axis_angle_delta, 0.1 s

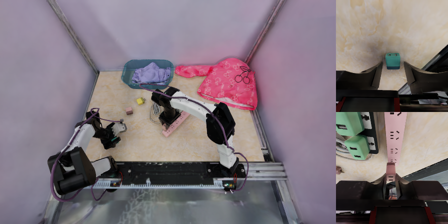R 234 15 95, 0 -1 -100, -69 -72 1, 27. L 170 337 27, 16 -30 -94, -89 -45 0, 65. Camera -107 -21 856, 49 3 -87, 0 -100 -3

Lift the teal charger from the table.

right position: 0.0 0.0 0.0; gripper: 1.2
left position: 0.0 0.1 -0.4; rotation: -0.08 0.20 0.98 0.9; gripper: 6.6
